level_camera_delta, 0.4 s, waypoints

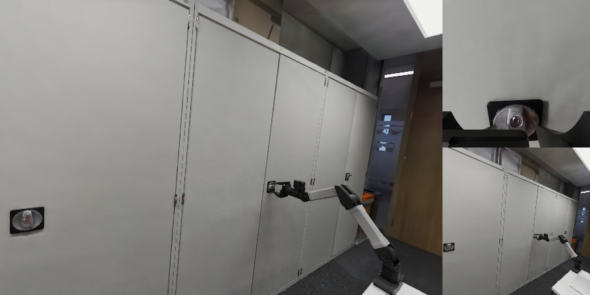R 427 377 1363, -56 3 83, -1 100 -5, 62. Camera 619, 1 8 100, 100 -10 0

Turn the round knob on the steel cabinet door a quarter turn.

R500500500500500500456
